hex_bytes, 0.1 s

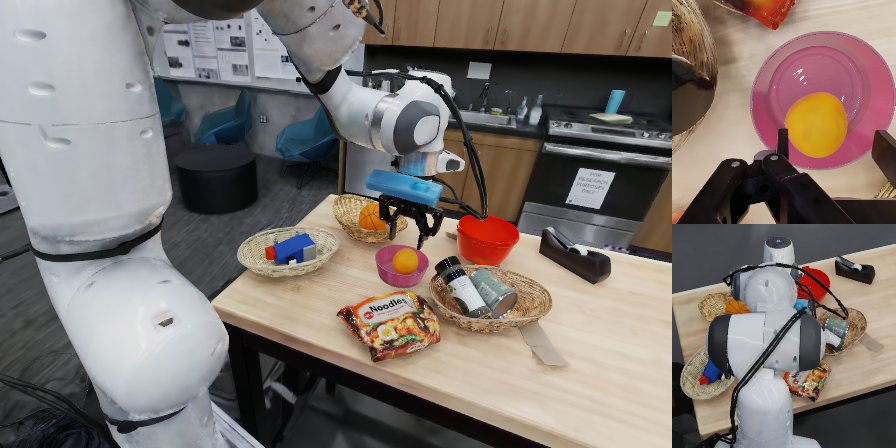R 161 408 650, -1 100 -1, -83 0 56, 63. Camera 497, 1 49 87, 100 -2 0

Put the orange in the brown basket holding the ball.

80080080080080080048D
